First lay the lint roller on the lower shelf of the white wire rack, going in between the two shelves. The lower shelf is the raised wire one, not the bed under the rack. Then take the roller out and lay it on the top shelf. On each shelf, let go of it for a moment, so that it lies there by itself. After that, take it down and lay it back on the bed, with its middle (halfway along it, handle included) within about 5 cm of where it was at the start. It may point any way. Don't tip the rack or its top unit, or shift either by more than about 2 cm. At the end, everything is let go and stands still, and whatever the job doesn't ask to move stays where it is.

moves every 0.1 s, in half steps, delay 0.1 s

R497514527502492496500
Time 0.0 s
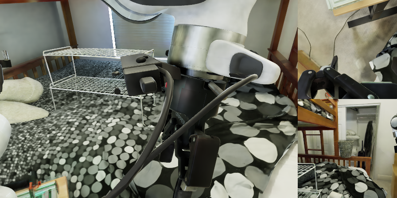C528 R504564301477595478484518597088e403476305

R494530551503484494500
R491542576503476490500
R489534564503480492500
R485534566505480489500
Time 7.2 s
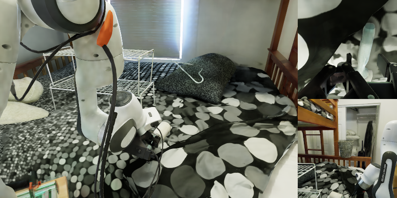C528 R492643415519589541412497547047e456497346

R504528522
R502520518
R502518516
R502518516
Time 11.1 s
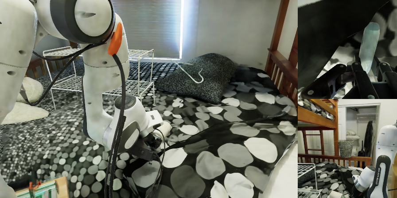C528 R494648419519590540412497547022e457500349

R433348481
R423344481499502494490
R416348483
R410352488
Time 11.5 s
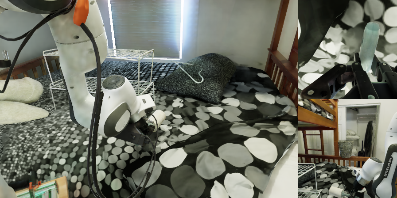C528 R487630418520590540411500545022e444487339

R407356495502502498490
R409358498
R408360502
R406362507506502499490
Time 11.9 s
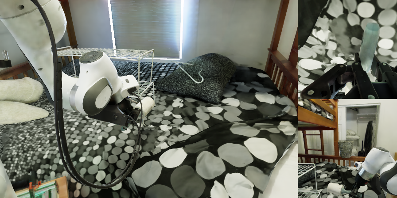C528 R474611419520590539410502544022e424477325

R407368511
R403372515506502499490
R429408510
R455440507
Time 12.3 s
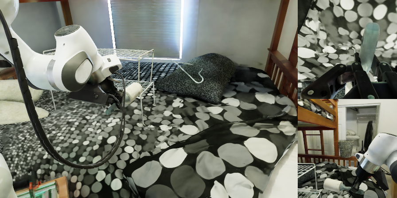C528 R462594421521590539410503543022e410475309

R478470502504504502490
R488490503504504504490
R489496507504502504490
R489494509504502504490
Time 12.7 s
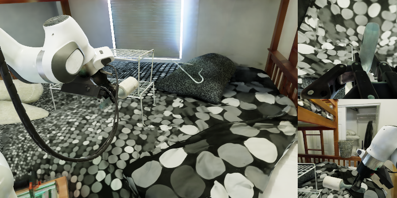C528 R459589420522589539410503543022e405475303

R489494509
R491494509
R495494509
R499494506
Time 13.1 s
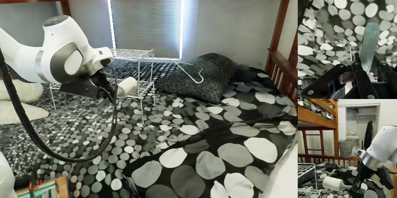C528 R457589421521589540410501544022e405475303

R503494506
R502496504
R502498504
hold
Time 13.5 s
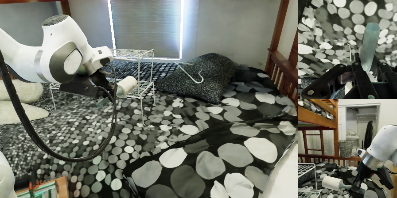C528 R457588421521589541410501544022e405476303

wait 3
R487504528498496502490
R474508553498490502490
R463512579496486502490
R468516572496488504490
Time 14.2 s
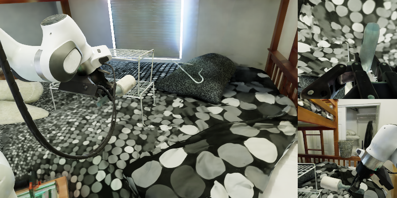C528 R455587424520589541409501542022e406475304

R471522582494490505490
R474526588494490505490
R473526600493488505490
R483524582492492503490
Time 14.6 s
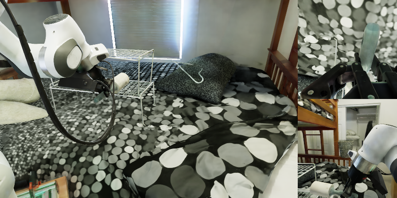C528 R449589434516589542406501535022e410475312

R496526585492494503490
R504528588490496503490
R507530598490496503490
R509528581490498503490
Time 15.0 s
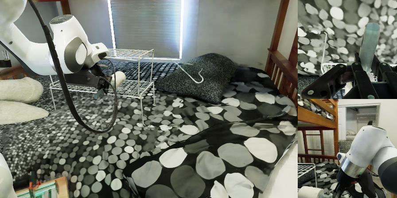C528 R446590446514590542405500530022e415476322

R518530585491500505490
R526532588490502503490
R531534597490502503490
R529530581490502501490
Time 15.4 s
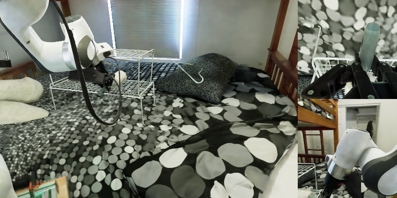C528 R447593457512591540404500529022e423479332

R533534581490502501490
R537534578490502501490
R537534574492504501490
R532532569492504501490
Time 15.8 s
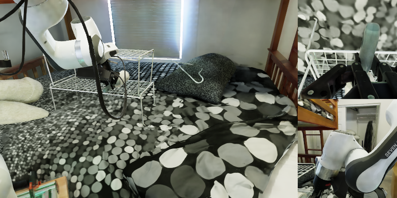C528 R449596468510592538404499528022e429483341

R524528550492504499490
R521528540494502497490
R518528532494502497490
R519528528494504497490
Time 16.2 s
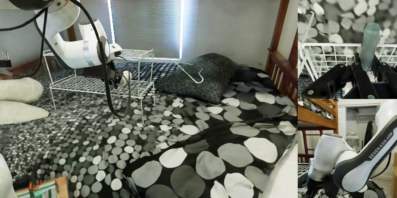C528 R452599475509592538404498528022e434487347

R519526526494504497490
R518522520494504497490
R518522518494504497490
R518522516494502497490
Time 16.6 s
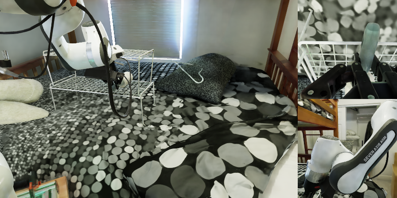C528 R452601477509592537404497528022e435489350

R518524516494502497490
R518524516495502494490
R517522512495502494490
R515516510495504494490
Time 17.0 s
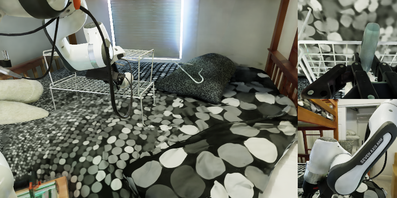C528 R453603479509592537404497528022e436490352

R513512509496504496490
R513510507496504496490
R513510507496504496490
R513510505496502496490
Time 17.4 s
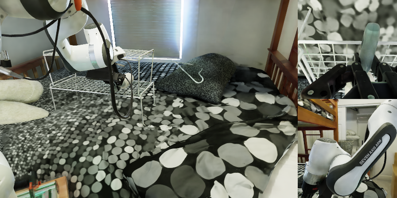C528 R453603480509592537404498529022e436491353

R511510505496502496540
R508508503496502498540
R504504502498502498539
R502502500498500500531
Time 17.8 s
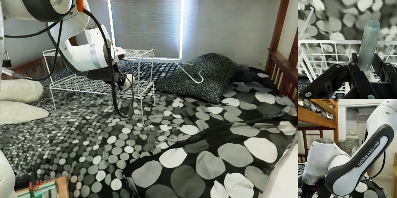C528 R455604480511593536405499530035e437492354

R500502496500500500521
R500502496500500500512
R498502496
R498502496
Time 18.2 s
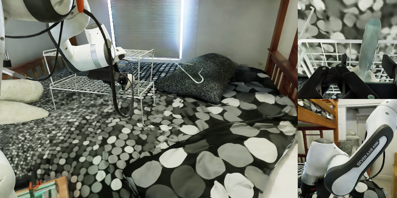C528 R455604481511593535405500530062e437492354

R498502496
R500500496
R500500496
hold
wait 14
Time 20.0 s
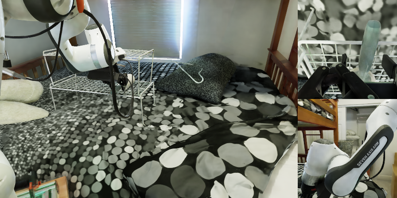C528 R455605480511593535405500530062e437492354

hold
hold
hold
hold
R500500500500500500460
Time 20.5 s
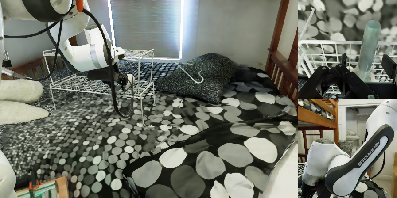C528 R455604480511593535405500530062e437492354

R500500500500500500460
R500500500500500500460
R500500500500500500460
R500500500500500500461
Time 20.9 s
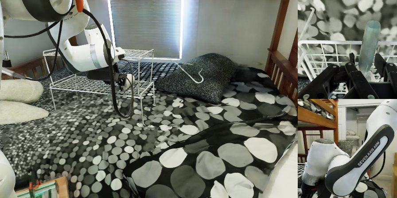C528 R455604480511593535405500530034e437492354

R500500500500500500471
R500500500500500500477
R500500500500500500477
R500500500500500500477
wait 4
R494478481
R488456461
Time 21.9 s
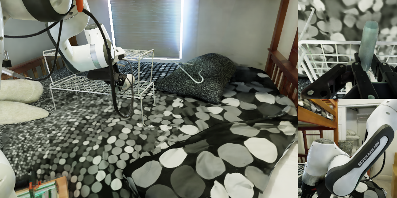C528 R455604480511593535405500530022e436491353

R481448436
R472448417504504500490
R467454403
R462464396504504502490
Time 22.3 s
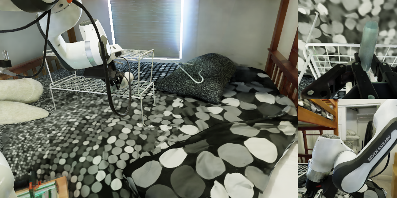C528 R453599473512592536405501531022e433487347

R461468392506506501490
R463470391506506499490
R475476418504504500490
R477472420504504500490
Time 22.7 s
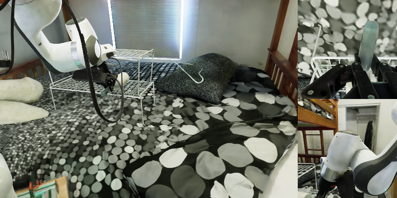C528 R448595459514592538405501533022e425480336

R475466422506506499490
R472462415506504499490
R478468432
R475444424506500497490
